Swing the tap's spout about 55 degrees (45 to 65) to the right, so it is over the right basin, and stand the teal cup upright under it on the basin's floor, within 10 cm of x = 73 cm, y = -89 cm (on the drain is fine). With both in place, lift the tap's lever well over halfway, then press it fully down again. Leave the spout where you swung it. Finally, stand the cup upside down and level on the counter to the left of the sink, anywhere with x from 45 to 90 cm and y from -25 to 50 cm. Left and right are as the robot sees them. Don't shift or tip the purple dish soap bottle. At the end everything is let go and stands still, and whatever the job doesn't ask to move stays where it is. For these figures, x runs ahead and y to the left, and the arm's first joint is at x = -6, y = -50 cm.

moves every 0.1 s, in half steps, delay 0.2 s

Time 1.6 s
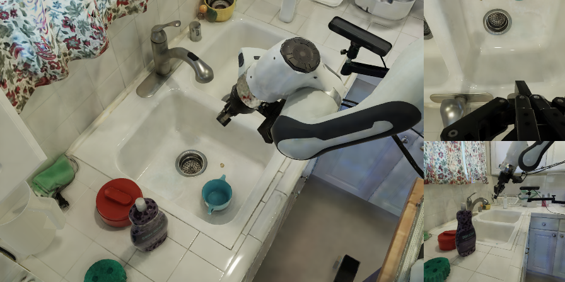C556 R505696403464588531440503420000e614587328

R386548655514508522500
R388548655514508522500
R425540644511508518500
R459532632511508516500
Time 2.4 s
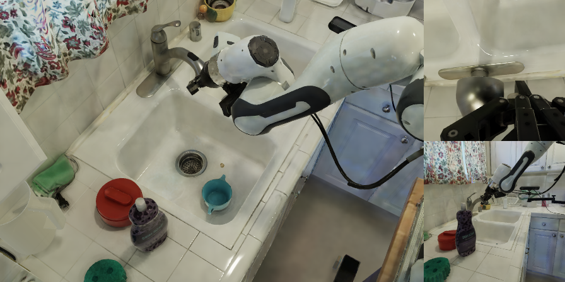C556 R487711444453577543432500426000e593610353

R564486584507502507500
R565490586507502507500
R561494588505502505500
R556496593507502505500
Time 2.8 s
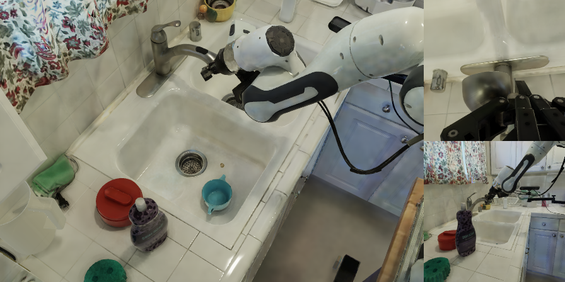C556 R497709456452574547430500429000e598611359

R543494600507504505500
R536494607507504507500
R524496607507502507500
R518496609507502507500
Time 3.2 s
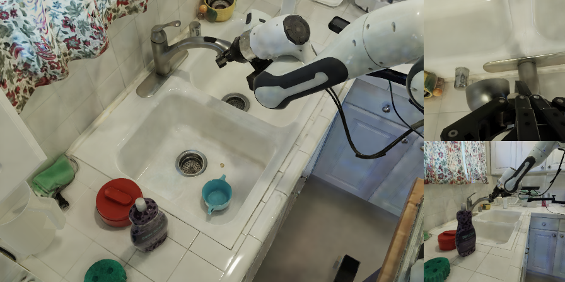C556 R506709469453573549428500431000e603614365

R513498603507502505500
R508498598507502503500
R501498569
R494496546
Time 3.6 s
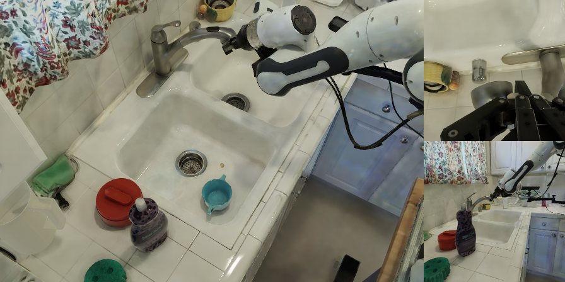C556 R510709482452570552426499432000e606619371

R493496526
R493496516
R496494511
R496494511
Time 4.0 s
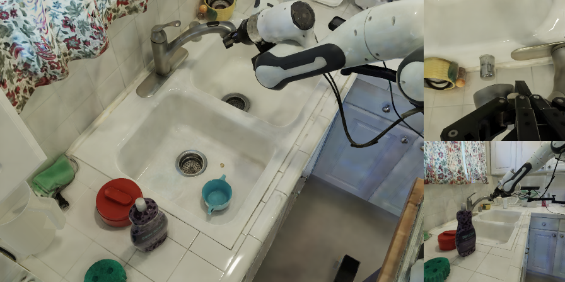C556 R510710487451569553426499433000e606623374

R498496511
R499496508
R499498506
hold
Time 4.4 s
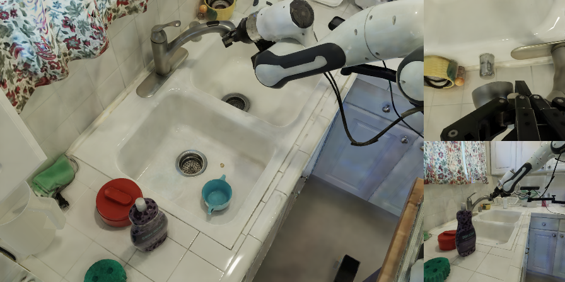C556 R509709487451569553427500432000e606623374

hold
hold
hold
hold
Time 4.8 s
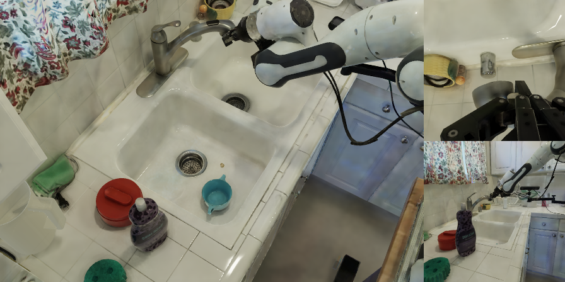C556 R509709488451569553427500432000e605624374

R498500480498502498500
R497502464498506498500
R493506418491516494540
R493510375484526489540
R490512337475540486540
R497510318467550484529
R504512312461560485516
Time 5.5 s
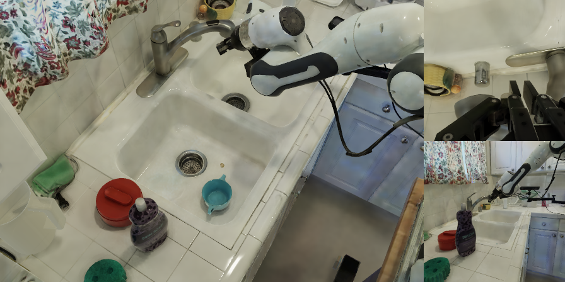C556 R505713480457573553423501436019e599621368

R511514315457566486500
R514522323457568486500
R513528329457568486500
R510534335457566488500
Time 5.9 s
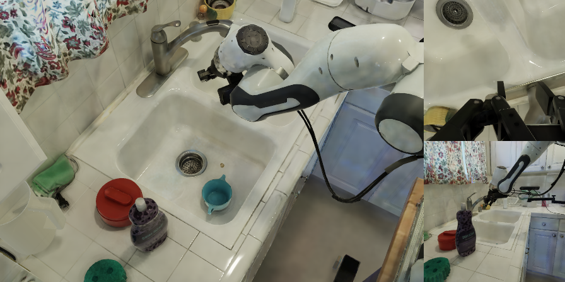C556 R499719449482587545408501462042e585613347

R504536343459566489500
R496544356461562489500
R490552368464560490500
R481574386466554492500
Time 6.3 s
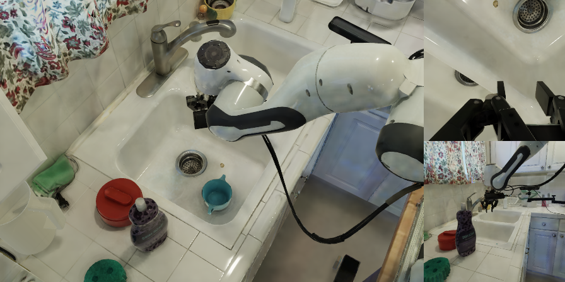C556 R499725426500595531401505487042e581612338

R475592399468550494500
R472612416471546495500
R470622426473542497500
R471634442475538498500
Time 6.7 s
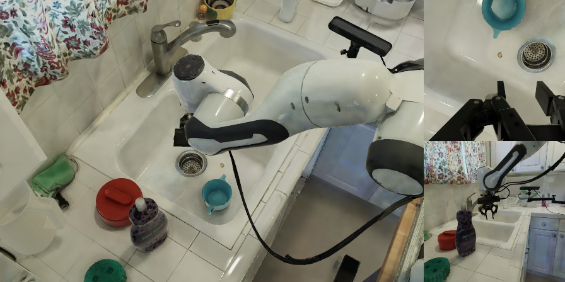C556 R497737406513598511402512513042e575618337

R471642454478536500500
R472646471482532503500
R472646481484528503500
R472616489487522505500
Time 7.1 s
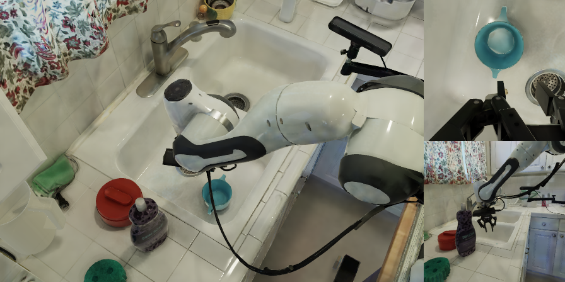C556 R495759397517599499405517526042e569632340

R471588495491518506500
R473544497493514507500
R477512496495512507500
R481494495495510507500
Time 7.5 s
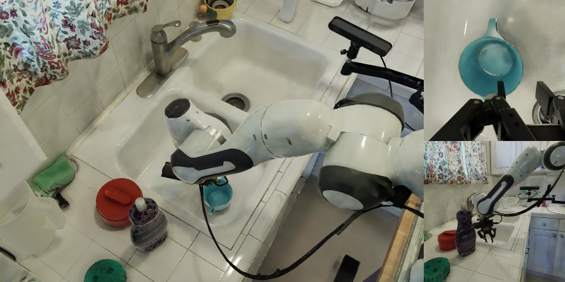C556 R494775396518598494407519531042e566644343

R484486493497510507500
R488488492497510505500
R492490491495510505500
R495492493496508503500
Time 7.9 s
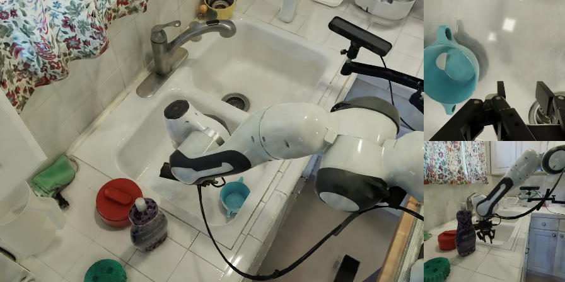C556 R492777397516599493407517532042e565647344

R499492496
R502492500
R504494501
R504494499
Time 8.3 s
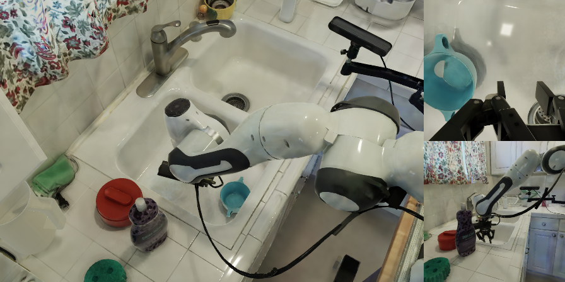C556 R491776396514599491408516535042e565647344

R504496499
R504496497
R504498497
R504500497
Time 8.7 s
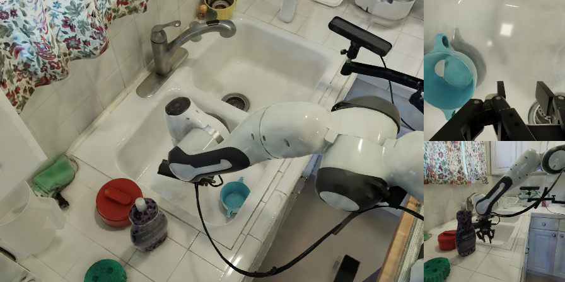C556 R491776396514599491408516535042e565647344

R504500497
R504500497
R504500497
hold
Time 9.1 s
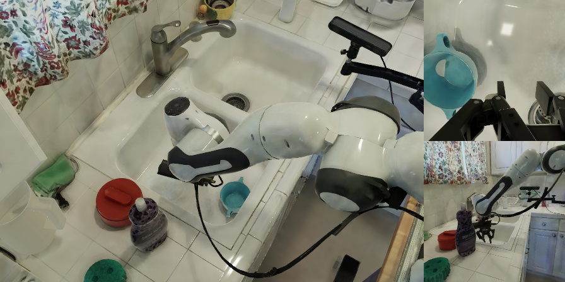C556 R491775396514599491408517535042e565647344

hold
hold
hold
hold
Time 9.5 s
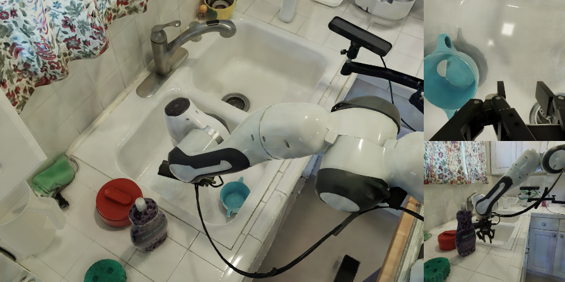C556 R491776396515599491408517535042e565647344

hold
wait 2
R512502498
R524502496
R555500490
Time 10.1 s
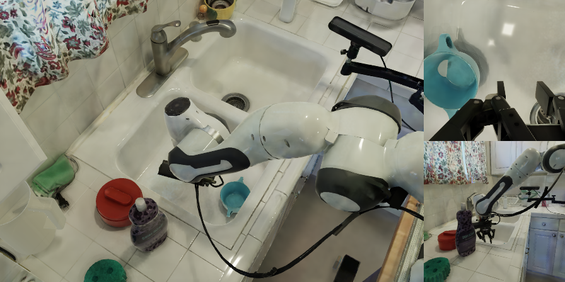C556 R492775395515598491408517535042e566645344

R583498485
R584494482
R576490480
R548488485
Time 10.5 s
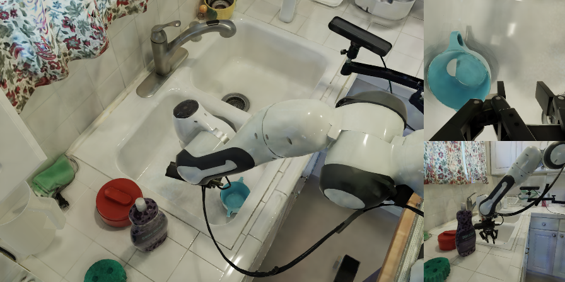C556 R500777394515598491409517537042e567640343

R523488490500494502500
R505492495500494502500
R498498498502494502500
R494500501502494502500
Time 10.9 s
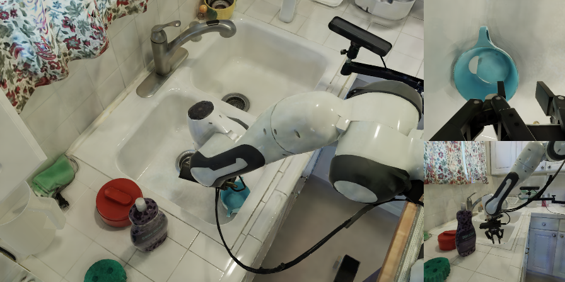C556 R507775392516598491409518537042e568634342

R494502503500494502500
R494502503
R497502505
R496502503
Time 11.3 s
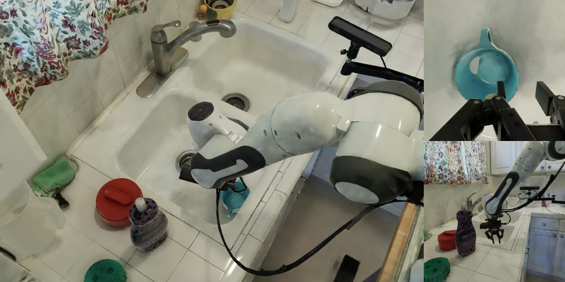C556 R507775392516598492408517536042e568633341

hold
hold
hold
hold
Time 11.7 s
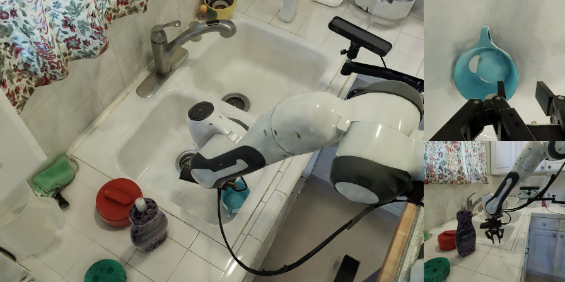C556 R507775392515598492408517535042e568634341

R498510502
R500518502
R502542502
R504566501
R506586501
R504596501
R498582502
R493566505
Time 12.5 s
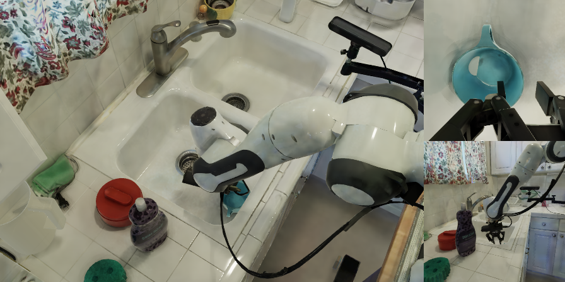C556 R509782392516598492408518535042e567637342

R489540504
R484522503
R484510501
R486508501
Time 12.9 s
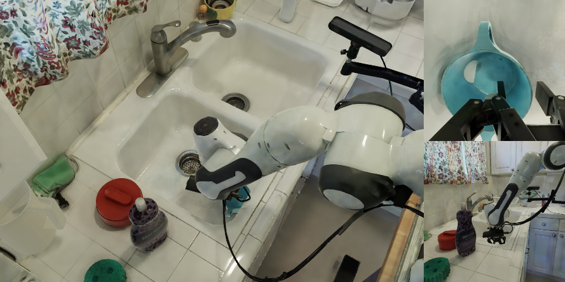C556 R510790392516598492408518535042e566643343

R488508500498500502460
R491510498498500502460
R494510499498500502460
R496510501500500500474
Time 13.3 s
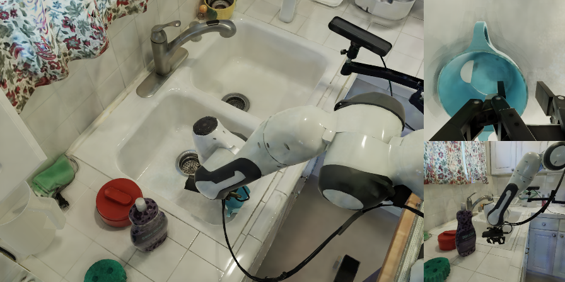C556 R509790393515599492408517535026e566644344

R496508503500500500490
R498506500
R500506500
R500506498
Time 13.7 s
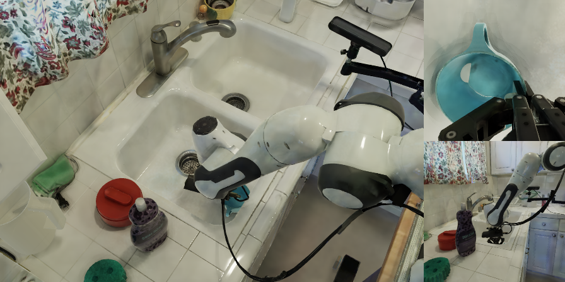C556 R508790393515599492408517535005e566644344

R500506498
R500506498
R500506498
R500506498
R502496498
R502486498
R502460498
R502436498
R504426497
R508422497
R515432493
R523446492
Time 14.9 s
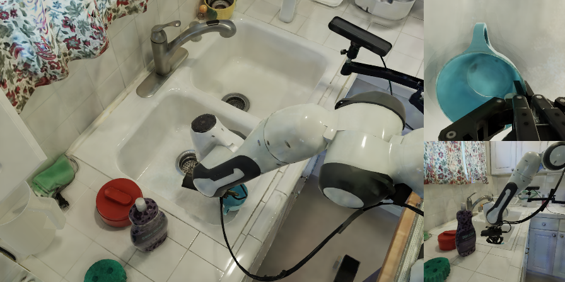C556 R505787394513599493407515535005e566643344

R529458491
R529466491499500494496
R529466491
R525468491
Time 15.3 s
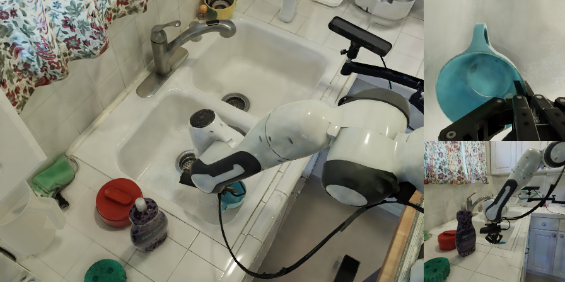C556 R505784394513599492407515535005e567640344

R519472492
R513482494
R507494495
R504504499
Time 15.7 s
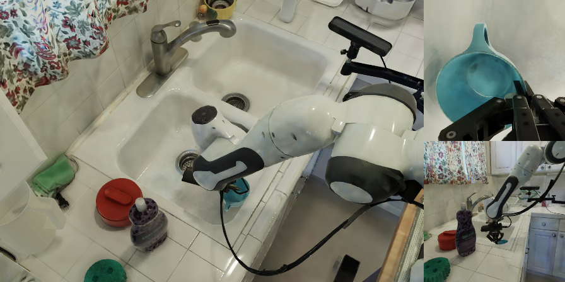C556 R508780393514599491408516535005e568637343

R501510504
R499510506
R496508509
R496508509
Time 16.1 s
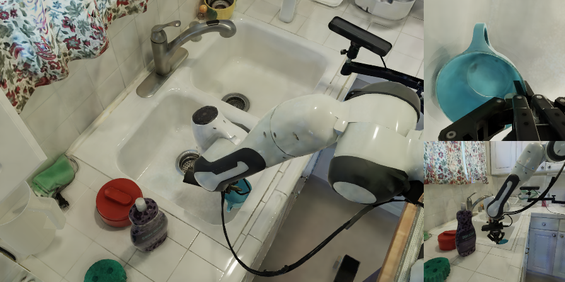C556 R509779391515598491408517535005e568635342

R495508507
R493508507
R493508505
R493506505
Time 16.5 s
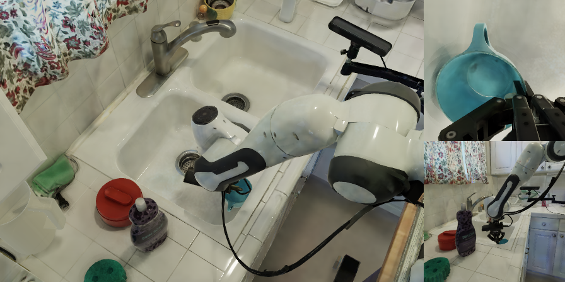C556 R509779392515598491408517534005e568635342

R493506505
R493504505
R494502503
hold
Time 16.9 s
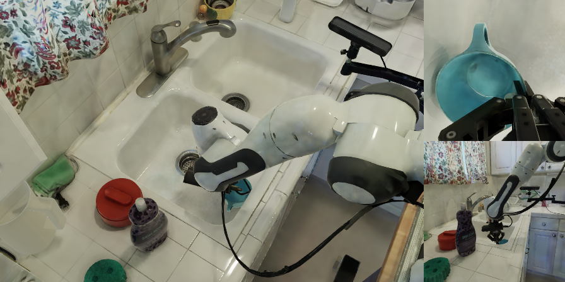C556 R509780392515598492408517534005e568636342

hold
hold
hold
hold
